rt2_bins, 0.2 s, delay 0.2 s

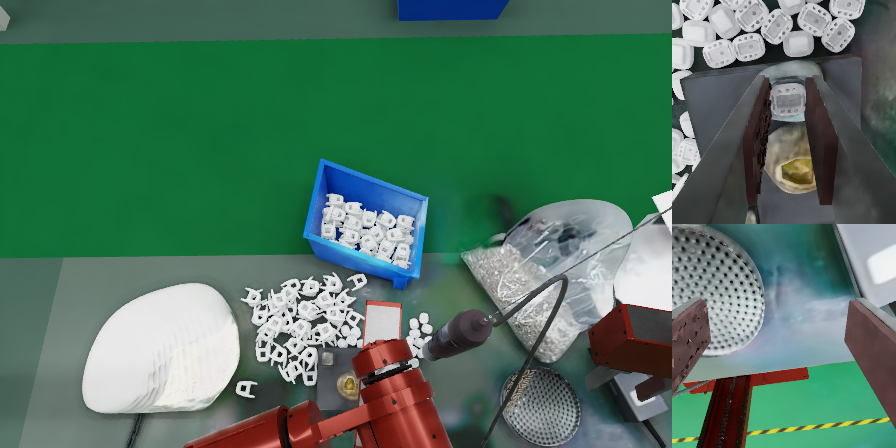R 396 -302 100, -26 5 -97, -20 -98 0, 59. L 406 16 47, -1 -6 -100, -99 12 1, 15. Camera 371 68 739, 38 1 -92, -1 -100 -1

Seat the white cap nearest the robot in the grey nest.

0 128 128 128 128 128 128 93 129 129 126 128 128 128 223
